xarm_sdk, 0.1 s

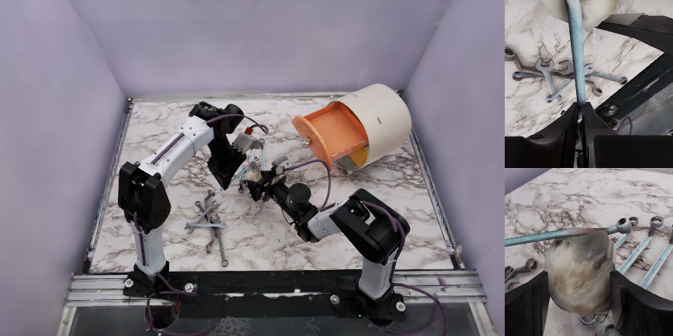R 327 41 117, 69 72 0, 71 -68 -16, 55. L 277 123 154, -12 -24 -96, -63 -74 26, 8. Camera -150 -16 954, 52 7 -85, 9 -100 -3
right.set_servo_cartesian([327.3, 41.5, 116.8, -89.0, -80.5, -45.0])
right.set_gripper_position(511)
left.set_servo_cartesian([276.5, 122.7, 153.7, 164.9, -3.3, -39.5])
left.set_gripper_position(74)

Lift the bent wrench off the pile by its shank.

right.set_servo_cartesian([317.4, 48.0, 129.4, -93.0, -80.5, -39.5])
right.set_gripper_position(461)
left.set_servo_cartesian([275.8, 123.9, 153.1, 165.0, -3.4, -39.7])
left.set_gripper_position(0)
